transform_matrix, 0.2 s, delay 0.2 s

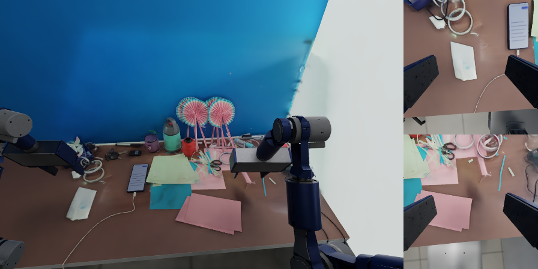R 543 -166 214, 39 0 -92, 1 -100 0, 86. L 564 470 204, 30 0 -95, 1 -100 1, 86. Base. Camera 115 -2 735, 78 0 -63, 0 -100 0
right matrix: 0.921 0.009 0.390 0.543 0.008 -1.000 0.002 -0.166 0.390 0.001 -0.921 0.214; gripper: 0.086
left matrix: 0.952 0.008 0.305 0.564 0.010 -1.000 -0.005 0.470 0.305 0.008 -0.952 0.204; gripper: 0.086
base: 0.000 0.000 0.000

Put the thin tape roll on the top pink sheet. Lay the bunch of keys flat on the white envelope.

right matrix: 0.922 0.010 0.388 0.543 0.010 -1.000 0.003 -0.166 0.388 0.001 -0.922 0.214
left matrix: 0.952 0.008 0.306 0.564 0.010 -1.000 -0.005 0.470 0.306 0.008 -0.952 0.204
base: 0.019 -0.003 -0.002
